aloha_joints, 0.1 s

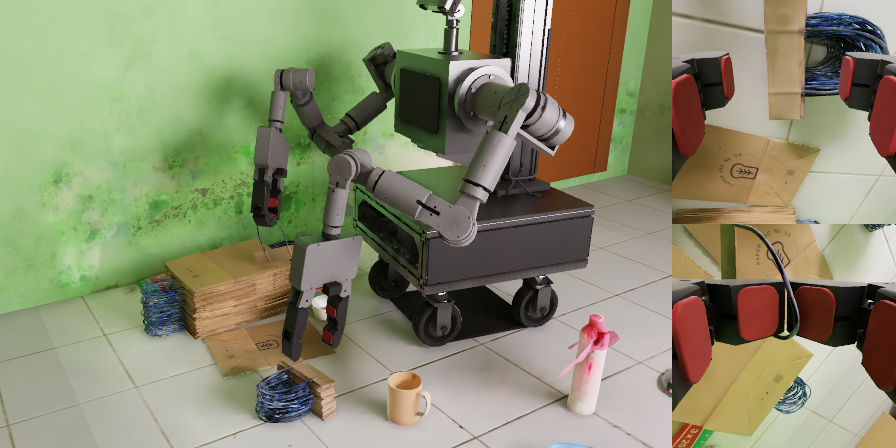R joints 148 -99 59 84 36 -109 85, 513 -117 306, 25 38 -89, 50 74 45, 1. L joints -122 -82 134 -94 -25 102 -160, 504 306 155, 15 -4 -99, 93 35 13, 106. Camera 933 1683 994, -32 -89 -34, -94 34 0
[-2.131, -1.424, 2.344, -1.634, -0.430, 1.784, -2.785, 1.00, 2.592, -1.720, 1.027, 1.471, 0.635, -1.908, 1.475, 0.01]

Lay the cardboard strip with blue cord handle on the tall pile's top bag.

[-2.131, -1.424, 2.344, -1.634, -0.430, 1.784, -2.785, 1.00, 2.647, -1.709, 1.004, 1.372, 0.560, -1.895, 1.695, 0.00]
